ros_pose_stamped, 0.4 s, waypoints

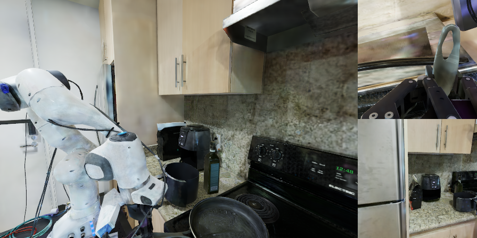R 133 -378 121, 17 -6 -98, 35 93 0, 27. Camera -43 -743 558, 61 78 -14, 79 -62 0
pose: {position: {x: 0.1331, y: -0.3778, z: 0.1210}, orientation: {x: 0.180, y: 0.980, z: -0.016, w: 0.090}}
gripper: {position: 0.0275}

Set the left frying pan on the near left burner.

pose: {position: {x: 0.1337, y: -0.3775, z: 0.1207}, orientation: {x: 0.178, y: 0.980, z: -0.014, w: 0.087}}
gripper: {position: 0.0610}
